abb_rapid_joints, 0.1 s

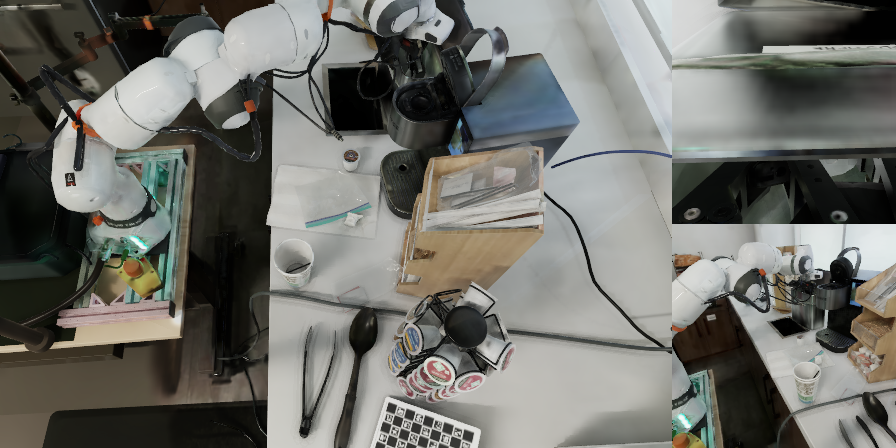R joints 9 54 27 -51 -25 110 25, 760 305 125, 15 4 -99, -10 99 3, 37. Camera 473 -572 1002, 4 45 -89, 100 -8 0
MoveAbsJ [8.6,54.5,27.2,-51.0,-25.3,110.1,24.8], vmax, fine, tool0;
g_MoveTo 36.6;

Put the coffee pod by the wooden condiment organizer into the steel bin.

MoveAbsJ [9.3,55.1,26.0,-52.0,-26.8,112.2,25.6], vmax, fine, tool0;
g_MoveTo 36.9;
